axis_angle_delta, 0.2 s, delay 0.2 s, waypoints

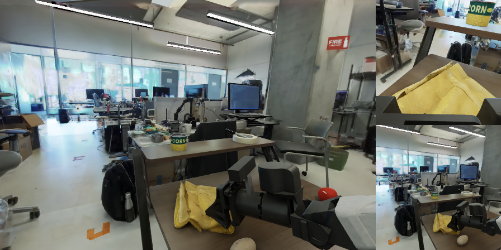R 703 233 32, 88 41 -24, 44 -90 7, 38. Camera 361 471 342, 90 -40 -18, -40 -92 3

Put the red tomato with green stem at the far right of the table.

position: 1.1 1.0 5.4; rotation: 0.42 -0.91 0.07 5.8; gripper: 3.8
